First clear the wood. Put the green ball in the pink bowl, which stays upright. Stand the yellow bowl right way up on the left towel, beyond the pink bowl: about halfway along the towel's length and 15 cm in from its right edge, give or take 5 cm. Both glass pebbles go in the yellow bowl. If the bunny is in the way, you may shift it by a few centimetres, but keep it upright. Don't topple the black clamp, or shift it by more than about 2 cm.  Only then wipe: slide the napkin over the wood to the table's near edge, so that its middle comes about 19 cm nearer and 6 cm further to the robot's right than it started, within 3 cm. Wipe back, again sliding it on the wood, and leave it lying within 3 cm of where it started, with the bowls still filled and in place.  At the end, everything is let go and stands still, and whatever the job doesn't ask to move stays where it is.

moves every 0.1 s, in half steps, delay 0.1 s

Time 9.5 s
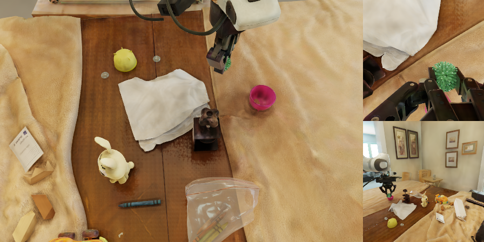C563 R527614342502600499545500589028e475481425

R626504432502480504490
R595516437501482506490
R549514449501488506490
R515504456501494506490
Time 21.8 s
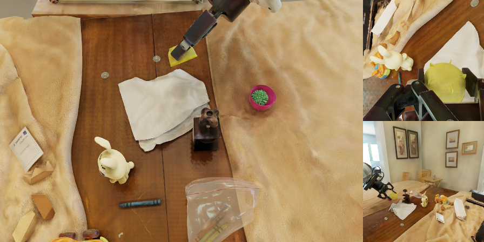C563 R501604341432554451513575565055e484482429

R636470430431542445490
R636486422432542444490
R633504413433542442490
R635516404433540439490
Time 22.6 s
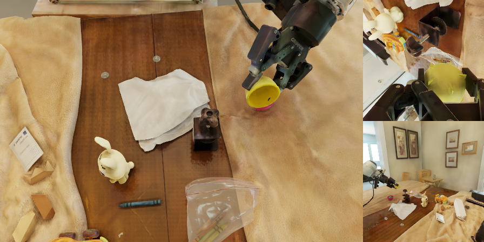C563 R537602313446556437576564491055e499496418

R628548384439534434490
R624548388443532437490
R610546408450528447490
R598544424457522455490
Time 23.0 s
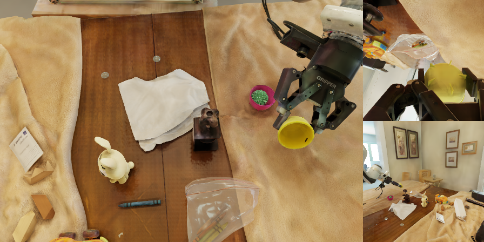C563 R552610296453554430588527462055e507510410

R576550449467516467490
R558556466475510476490
R542554484484506485490
R532550494489504492490
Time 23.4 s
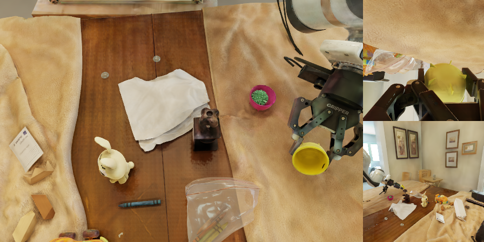C563 R560619288456551426587504451055e513523406

R526542499492500497490
R524534501
R522526504
R522520504
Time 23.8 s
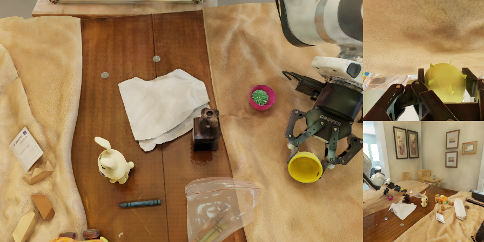C563 R561627287456550425586500449055e515530404

R522510507
R522500507
R520494507
R520492507
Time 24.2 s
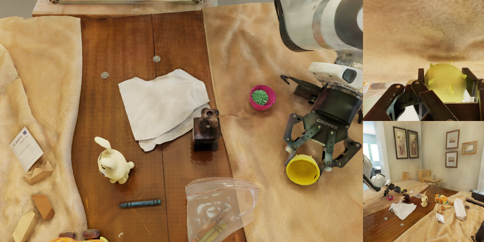C563 R561629287456550425586500449055e516532404

R518492509499498502521
R518492509499498502521
R516494509500498503521
R510498507500500503514
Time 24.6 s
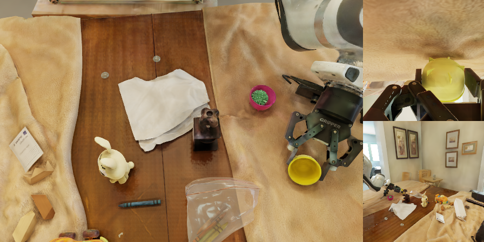C563 R563629287457549424587499450065e516533404

R502500504500500503506
R494500501
R493500500
R494500501
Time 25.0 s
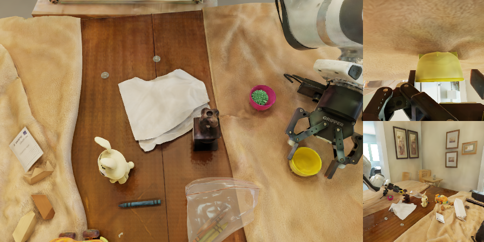C563 R564628287457548424587499451076e517533405

R496500502
R498500503
hold
hold
hold
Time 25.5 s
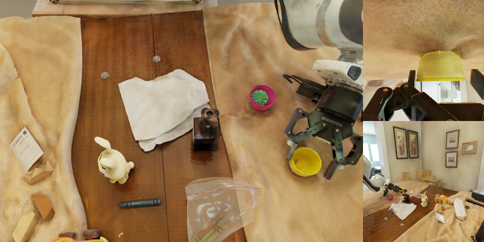C563 R563628287457548424587500451076e517533405

hold
hold
hold
R493466510505502496500
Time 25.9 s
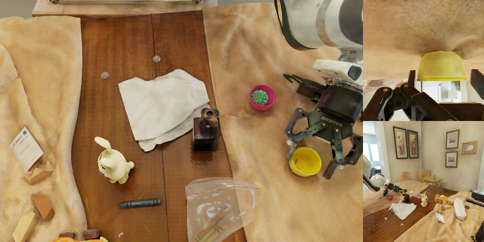C563 R563628287456548424587500450076e517533405

R485432516509502494500
R451412545518500489500
R415402576526500485500
R380426610534498481500
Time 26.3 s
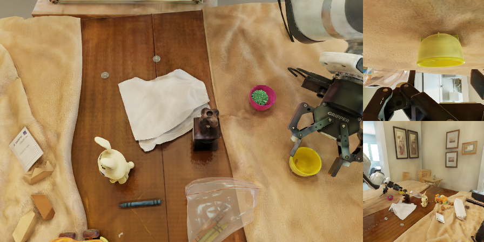C563 R562622288456551426586500449076e515527406

R358454636540496477500
R347476653541496476460
R341488664542496474460
R340490665540496473460
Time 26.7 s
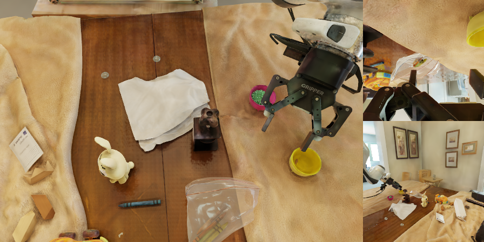C563 R546614299460565435586501448068e502505410

R340488662540496473471
R340484655539496472480
R340482649538496473490
R340482642536496472500
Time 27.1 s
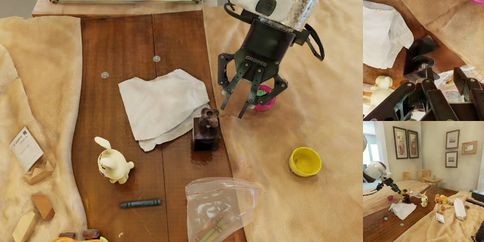C563 R524615316468580450586502449034e485489418

R340482635536498472500
R340480625534498471500
R339480617533498473500
R339478607530498473500
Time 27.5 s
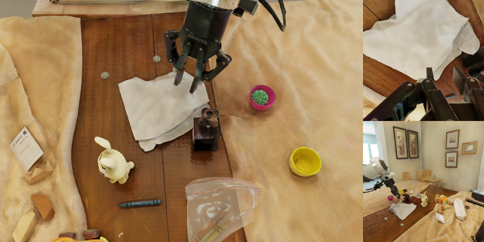C563 R504614329475590465586504449033e472480426

R340478599529498472500
R343480595526498472500
R344482590526498472500
R353506585525498474500
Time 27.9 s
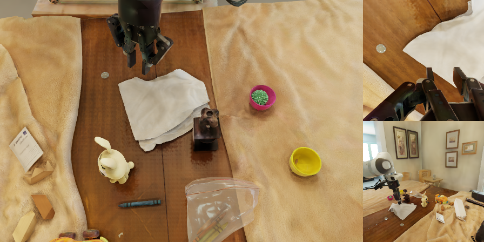C563 R479613340485598483586504449033e460475437

R361528581525500476500
R405554563520500483500
R439572547514500488500
R474558531508500493500
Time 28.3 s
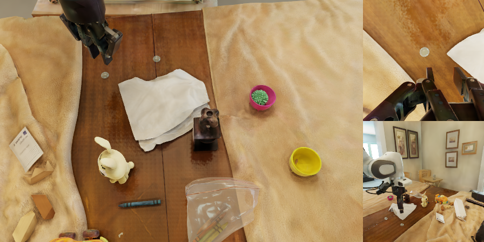C563 R456616350498600498587500450033e454474440

R490542517
R492522507
R494508501
R496500499496504499500
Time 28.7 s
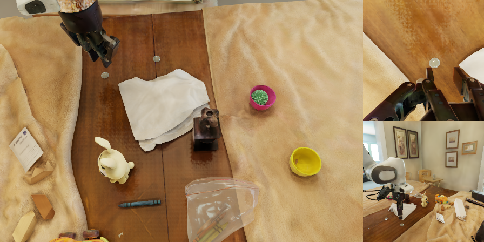C563 R454622353500600502587501451033e455476436

R496500499496504499500
hold
R496500505
R498502506
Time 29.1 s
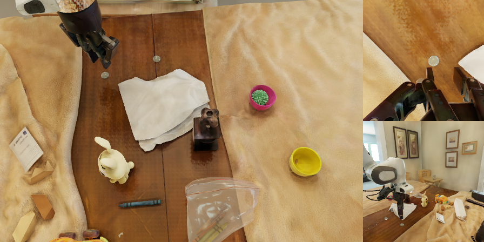C563 R454622353500600501587500451033e455476436

R500500507
R501500506
R500498503
R502496501
